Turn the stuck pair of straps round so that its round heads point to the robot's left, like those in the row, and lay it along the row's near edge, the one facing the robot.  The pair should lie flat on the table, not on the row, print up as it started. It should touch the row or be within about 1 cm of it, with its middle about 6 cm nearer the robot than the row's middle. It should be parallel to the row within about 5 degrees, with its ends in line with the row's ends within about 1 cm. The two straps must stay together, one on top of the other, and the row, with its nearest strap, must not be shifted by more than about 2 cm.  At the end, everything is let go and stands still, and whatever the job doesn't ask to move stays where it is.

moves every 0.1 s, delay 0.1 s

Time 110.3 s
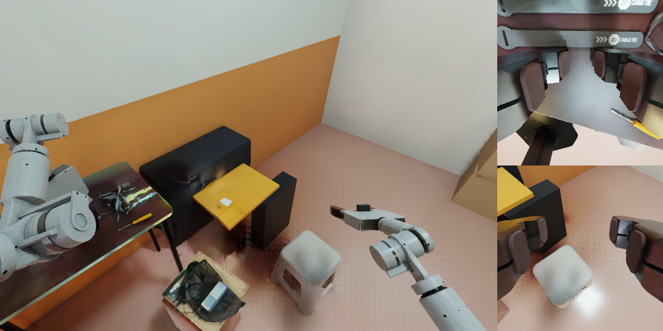C539 R606700419500565576600499500101e615647255 L346690381500600500540500592043e388603315 E500539

L500500500500500500505
hold
hold
hold
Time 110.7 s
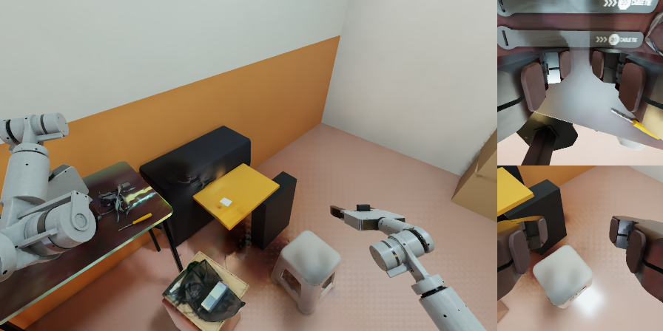C539 R606700419500565576600499500101e615647255 L346690381500600500540500592045e388603315 E500539

hold
hold
L499500501
L498500501
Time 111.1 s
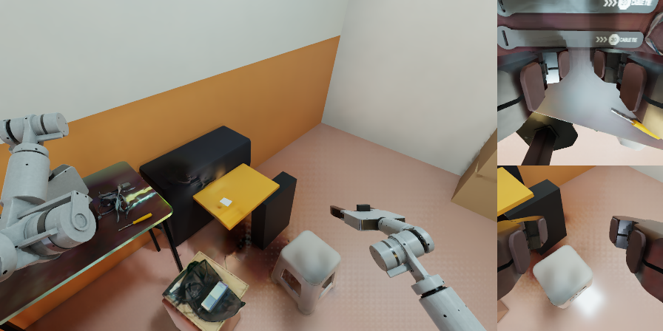C539 R606700419500565576600499500101e615647255 L346690381500600500540500592047e388603315 E500539

L497500501
L497499501
L498499501
L499500501
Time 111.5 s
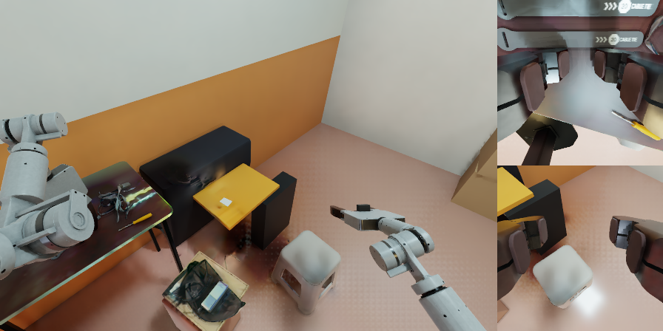C539 R606700419500565576600499500101e615647255 L345690381500600500540500592042e387602315 E500539

L498500501
L498500501
L498500502
L498500502500499500500
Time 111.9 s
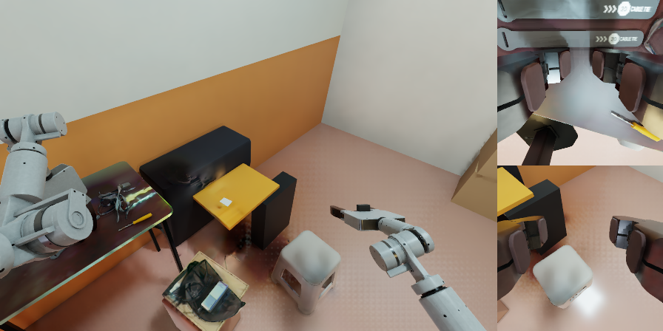C539 R606700419500565576600499500101e615647255 L344690381501600500540500592047e387601315 E500539

L498499501
L497500501
L497500501
L498499501
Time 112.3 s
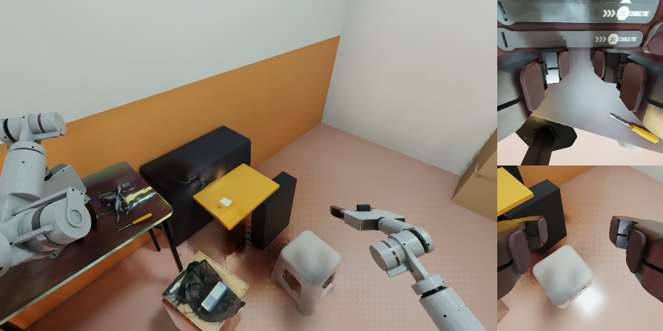C539 R606700419500565576600499500101e615647255 L343690382501600500539500592047e386601315 E500539

hold
hold
hold
hold
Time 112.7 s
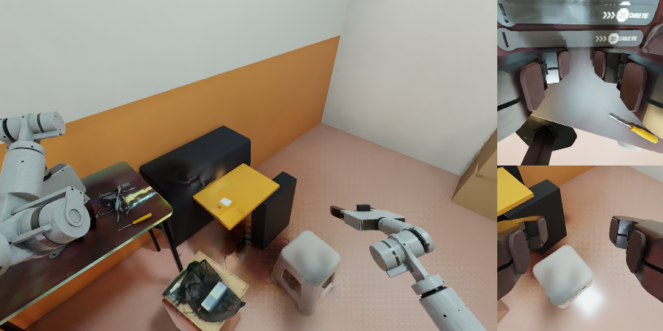C539 R606700419500565576600499500101e615647255 L343690382501600500539500592042e386600315 E500539

hold
hold
hold
hold
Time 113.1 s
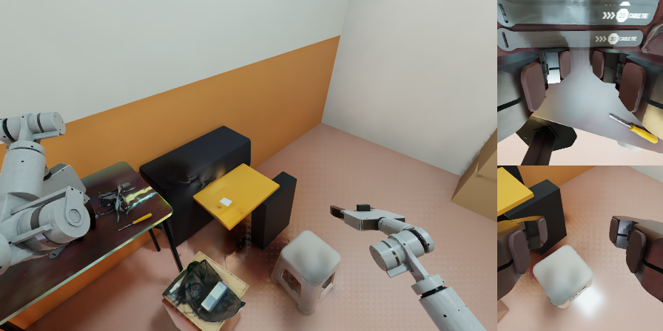C539 R606700419500565576600499500101e615647255 L343690382501600500539500592044e386600315 E500539

hold
hold
hold
hold
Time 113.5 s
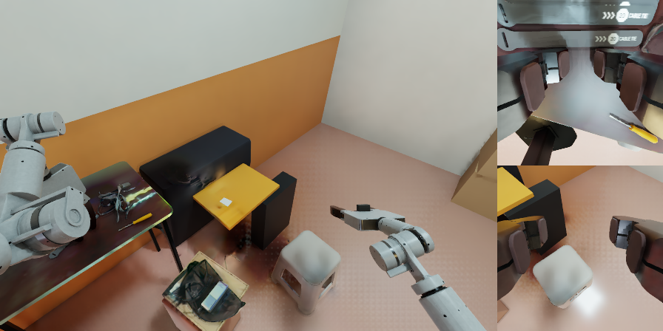C539 R606700419500565576600499500101e615647255 L343690382501600500539500592047e386600315 E500539

hold
hold
hold
hold
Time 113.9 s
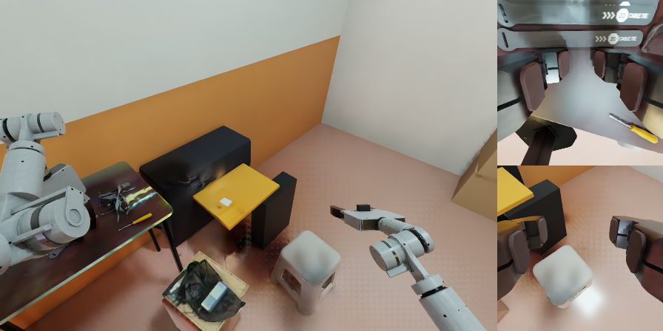C539 R606700419500565576600499500101e615647255 L343690382501600500539500592043e386600315 E500539

hold
hold
L502494499
L503489499
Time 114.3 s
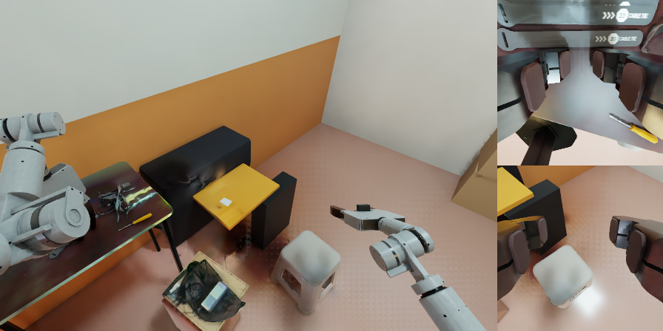C539 R606700419500565576600499500101e615647255 L343690382501600499539500592045e386600316 E500539

L503489499
L502488500500500500540
L501486500500500500540
L501485500500500500529
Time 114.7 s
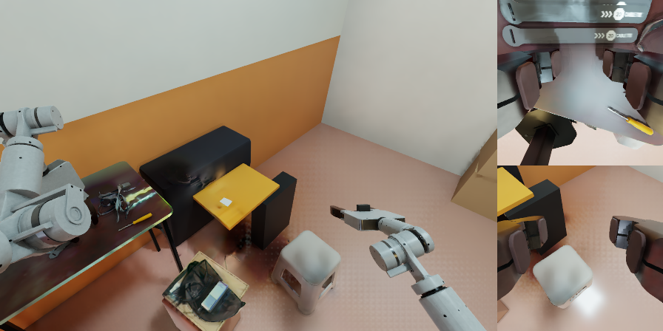C539 R606700419500565576600499500101e615647255 L344684381501600499539500592086e386599316 E500539

L501485500500500500516
L501487501501501500507
L501487501e496499500
L502487500e495498501
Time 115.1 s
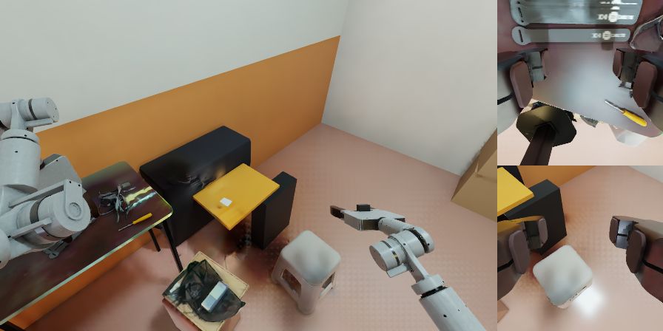C539 R606700419500565576600499500101e615647255 L345679382501600500540500592102e386597317 E500539

L501486499
L502485499
L502485500
L502486500
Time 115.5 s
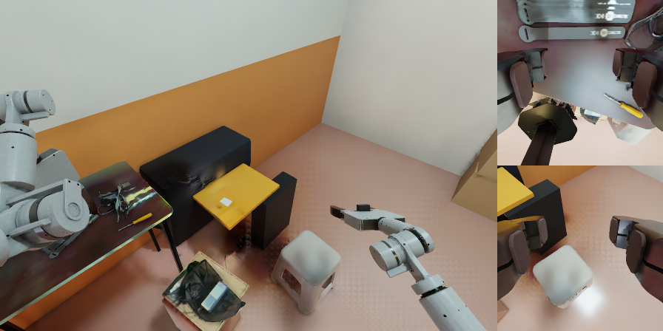C539 R606700419500565576600499500101e615647255 L345674381501600500540500592102e386596318 E500539

L502486499
L501490500
L501490500e493497501
L502487499e493497501
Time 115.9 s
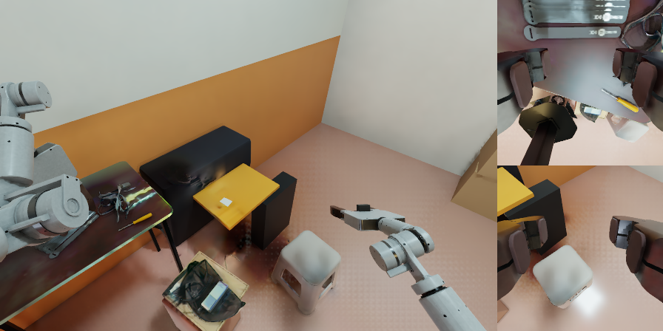C539 R606700419500565576600499500101e615647255 L346668381501600500540499592102e386594319 E500539

L500486499
L501491500
L501496501
hold
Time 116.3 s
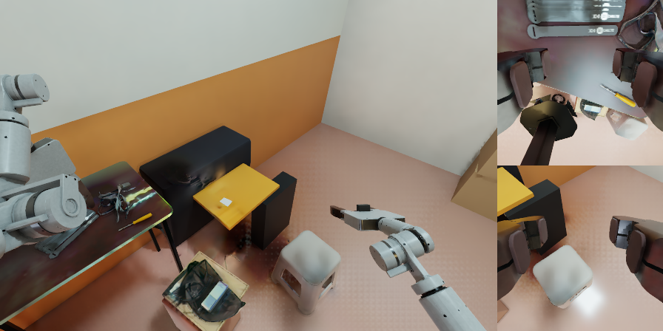C539 R606700419500565576600499500101e615647255 L347664381501600500540500592102e385593319 E500539

hold
hold
hold
hold
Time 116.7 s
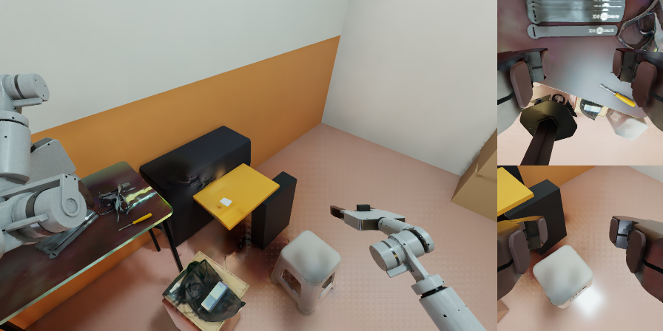C539 R606700419500565576600499500101e615647255 L347664381501600500540500592102e385592319 E500539

hold
hold
hold
hold
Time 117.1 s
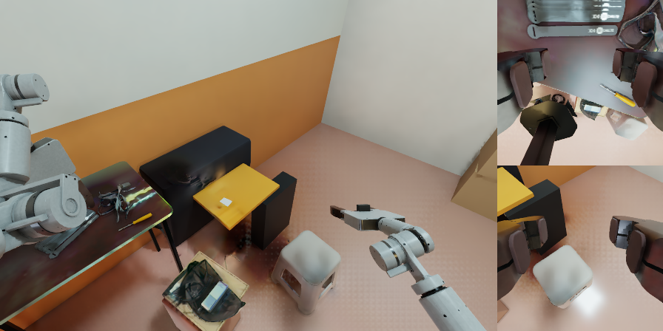C539 R606700419500565576600499500101e615647255 L347664381501600500540500592102e385592319 E500539

hold
hold
hold
hold
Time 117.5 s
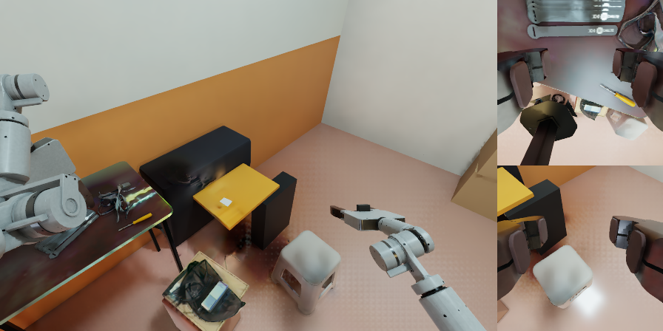C539 R606700419500565576600499500101e615647255 L347664381501600500540500592102e385592319 E500539

done
